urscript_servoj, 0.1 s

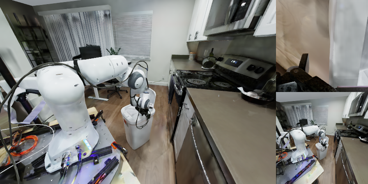R joints 8 86 8 -74 -22 159 31, 595 180 -374, 0 0 -100, 4 100 0, 87. Camera 32 -418 401, 54 70 -46, 79 -61 0
servoj([0.1373, 1.4967, 0.1470, -1.2914, -0.3829, 2.7665, 0.5483])
rq_move(0)

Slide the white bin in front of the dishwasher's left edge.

servoj([0.1383, 1.4954, 0.1407, -1.2928, -0.3833, 2.7683, 0.5492])
rq_move(1)
